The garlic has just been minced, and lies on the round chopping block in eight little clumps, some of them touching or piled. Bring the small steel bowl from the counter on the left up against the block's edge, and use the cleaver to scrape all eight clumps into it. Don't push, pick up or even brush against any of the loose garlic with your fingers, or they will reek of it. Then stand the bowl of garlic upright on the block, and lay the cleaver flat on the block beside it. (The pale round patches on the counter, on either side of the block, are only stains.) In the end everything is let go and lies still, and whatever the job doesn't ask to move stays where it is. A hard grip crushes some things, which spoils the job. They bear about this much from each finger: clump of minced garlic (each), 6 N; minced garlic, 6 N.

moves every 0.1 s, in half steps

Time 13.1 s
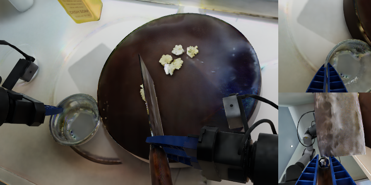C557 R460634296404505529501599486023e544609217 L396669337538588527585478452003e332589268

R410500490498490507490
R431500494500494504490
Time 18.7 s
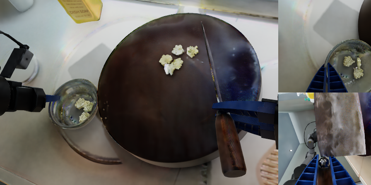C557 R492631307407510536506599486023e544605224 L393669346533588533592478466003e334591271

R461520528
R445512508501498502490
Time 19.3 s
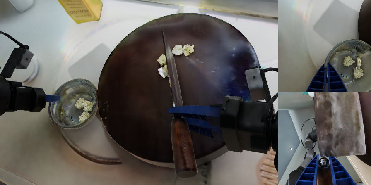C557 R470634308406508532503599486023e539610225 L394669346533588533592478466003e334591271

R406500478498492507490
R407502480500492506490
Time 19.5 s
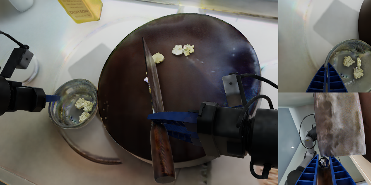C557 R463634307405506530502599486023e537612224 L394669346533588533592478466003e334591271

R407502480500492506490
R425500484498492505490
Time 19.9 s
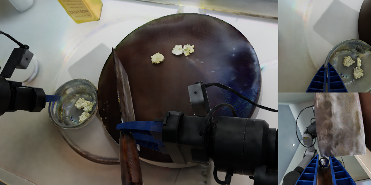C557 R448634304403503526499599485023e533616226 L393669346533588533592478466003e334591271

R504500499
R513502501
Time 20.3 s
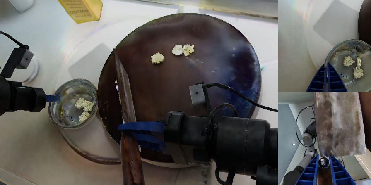C557 R449634304403503526499599485023e533615225 L394669346533588533592478466003e334591271

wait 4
R491500504502508499490 L494500507500498500498
R483500506502516499490 L489498515500496500498
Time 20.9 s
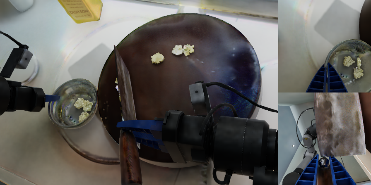C557 R449634305405503530499599486023e533616224 L393669347533589533592478467003e334592272

R468500506500524500490 L492498535500492500498
R453502507498530501490 L498498550500488500498
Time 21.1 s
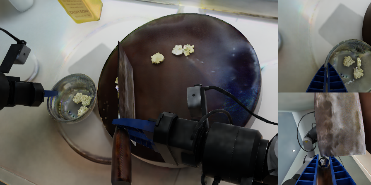C557 R447634307407503537498599486023e533618221 L392668350532588534593478469003e335592273

R453500501499524503490 L507500534500490500498
R463500497499518503490 L511502513
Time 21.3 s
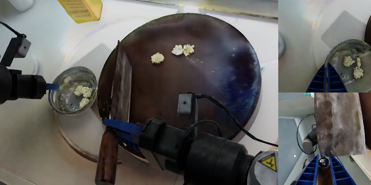C557 R442634307411503546496599487023e532620217 L392668354531588535594478473003e336593276

R414502505498510501490 L509504501
R358500503 L504502499
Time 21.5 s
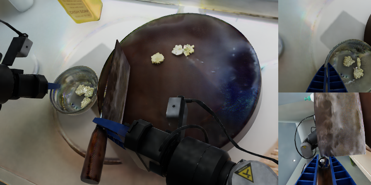C557 R437635309414504551496599486023e530622216 L393668355531588536594478473003e337593276

R335494499
R349496502e418516555 L501502497
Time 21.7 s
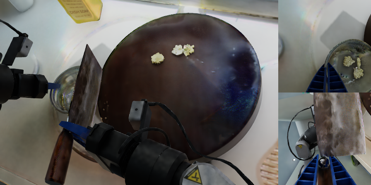C557 R416634310413503550495599486023e522624224 L393668355531588536594478473003e337593276

R419488501e460502535 L501502497
R480474497 L501502497
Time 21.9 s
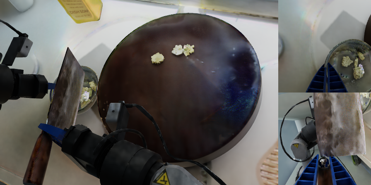C557 R409633309413503549495599485023e517624227 L393668355531588535594478473003e337593276

R557474497502500499490
R598474488502496499490
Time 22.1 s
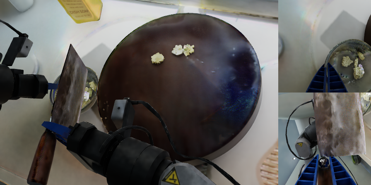C557 R416630309412503548495599486023e523622225 L393668355531588535594478473003e337593276

R635482493
R641484493502498499490
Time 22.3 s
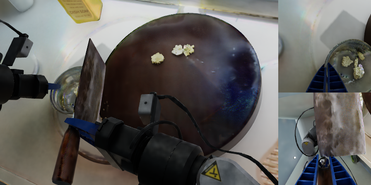C557 R429628307412503547496599486023e530620221 L393668354531588535594478473003e337593276

R643492499501496497490
R647500508500498494490
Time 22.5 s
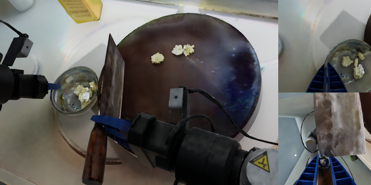C557 R443627307410503544497599486023e536617217 L393668354531588535594478473003e337593276

R649506514499500492490
R647504514499498492490
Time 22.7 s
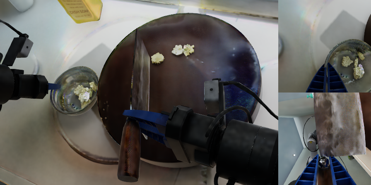C557 R458627307410506543499599486023e540614215 L393668354531588535594478473003e337593276

R647502514500498494490
R648502516502498493490
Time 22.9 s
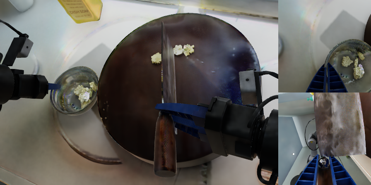C557 R469627308409507542501599486023e542611216 L393668354531588535594478473003e337593276

R626508522500498494490
R604510531500500494490
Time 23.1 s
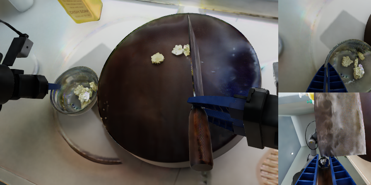C557 R485628310409509540504599486023e544607220 L393668354531588535594478473003e337593276

R544516543
R498522556
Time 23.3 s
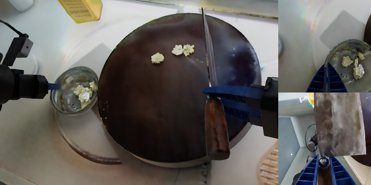C557 R489629314409510541505599486023e543606224 L393668354531588535594478473003e337593276

R466526552
R466526545
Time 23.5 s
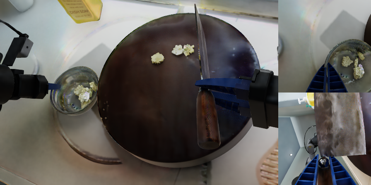C557 R485632320409510541505599487023e538606232 L393668354531588535594478473003e337593276

R454516520498498501490
R444510498
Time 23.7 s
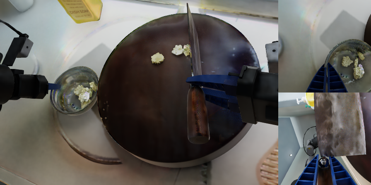C557 R480633322409510541504599486023e535607234 L393668354531588535594478473003e337593276

R426506481499492503490
R415506475500488504490
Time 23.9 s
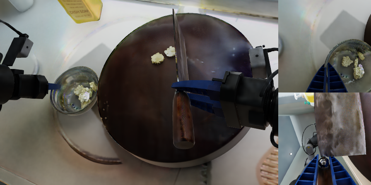C557 R475634321408509539504599486023e535608233 L393668354531588535594478473003e337593276

R410504477498488507490
R410504477498488507490
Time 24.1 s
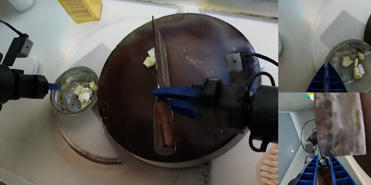C557 R464634318406506534502599486023e532611233 L393668354531588535594478473003e337593276

R409504475498488505490
R407502476498488505490
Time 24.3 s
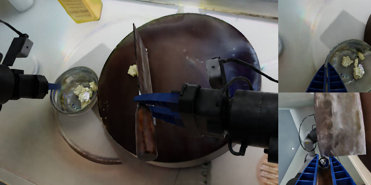C557 R457634317405505531501599486023e530612233 L393668354531588535594478473003e337593276

R426502479500490504490
R445502485500492504490
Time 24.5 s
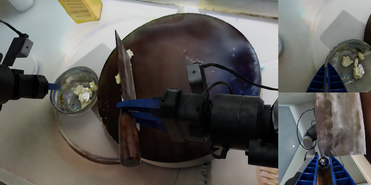C557 R448633314404503527499599486023e527614234 L393668354531588535594478473003e337593276

R483504494
R508506499
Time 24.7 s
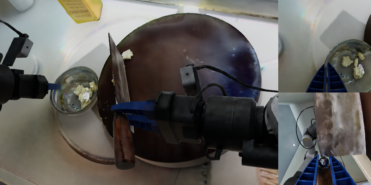C557 R446633314403502526499599486023e525614235 L393668354531588535594478473003e337593276

R514504503
R506500504
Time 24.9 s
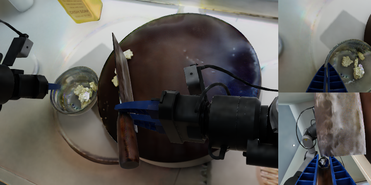C557 R448634314403503526499599486023e526614235 L393668354531588535594478473003e337593276

hold
hold
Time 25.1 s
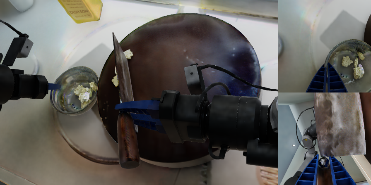C557 R448634314404503526499599486023e526614235 L393668354531588535594478473003e337593276

hold
R495500498500504500490 L495500504500494500498
R489500498500510500490 L490500508500490500498
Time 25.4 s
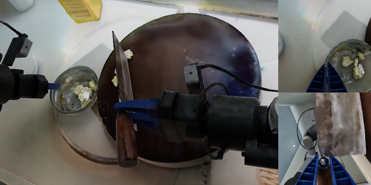C557 R447633314404502528498599486023e526615234 L392669355530589536595478476003e337593276

R474502493500516500490 L494500513500484500498
R462504489498522501490 L498498518500480500498
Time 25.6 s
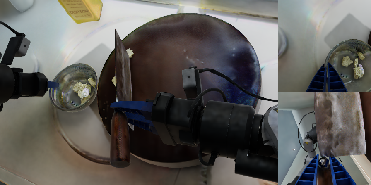C557 R445633315407503536498599486023e527617229 L392669356527589538596478483003e337594277

R464502484499518503490 L506498510500486500498
R473502485499512503490 L512500504500494500498
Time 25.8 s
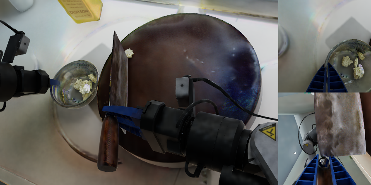C557 R442633314408502540496599487023e528619225 L392668357525589539597478487003e338595277

R429504495 L509500501
R381504497
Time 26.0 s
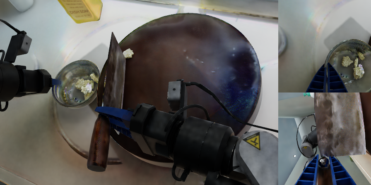C557 R434634314410502544496599486023e525621225 L393669357525589539597478487003e338595278

R351498491
R355496496
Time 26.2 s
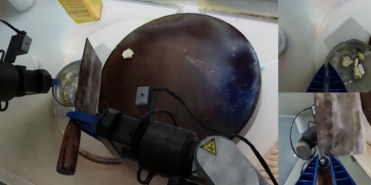C557 R419634314410502543495599486023e519623228 L393669357525589539597478487003e338595278

R419486497
R483474496500496500490
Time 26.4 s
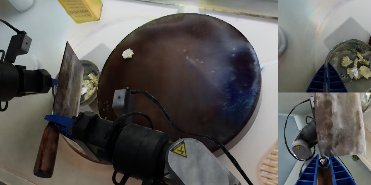C557 R413632313409502542495599486023e516623230 L393669357525589539597478487003e338595278

R566478500501494497490
R613480497501488497490
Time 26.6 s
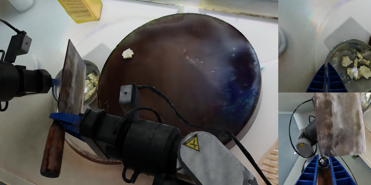C557 R420630312408502538496599485023e521621230 L393669357525589539597478487003e338595278

R646488506501490497490
R648490507501490497490
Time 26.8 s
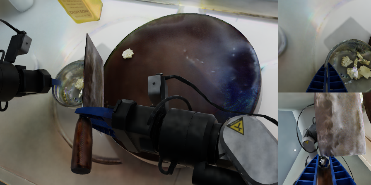C557 R434628312406502533497599486023e527617230 L393669357525589539597478487003e338595278

R622494506501492497490
R595496508501494497490
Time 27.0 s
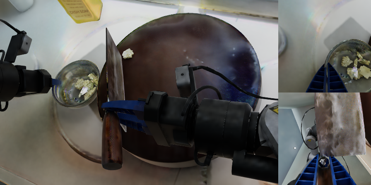C557 R446627312405502530498599486023e530615230 L393669357525589539597478487003e338595278

R548498503
R519500505
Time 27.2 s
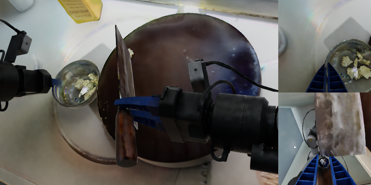C557 R450627313405503530499599486023e532613230 L393669357525589539597478487003e338595278

hold
hold
R487502499500514500490 L497500510
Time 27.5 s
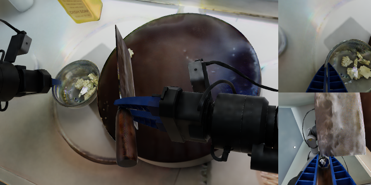C557 R450627313405503530499599486023e532613230 L393669357525589539597478487003e338595278

R472502500500526500490 L492500518500498500498
R458506491500534500490 L505500552500492500498
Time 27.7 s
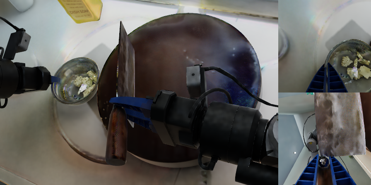C557 R448627314408503539498599487023e533616225 L392668359525589539597478487003e339595279

R455506494500540500490 L520502580500488500498
R462512506500526500490 L540498594501488497498
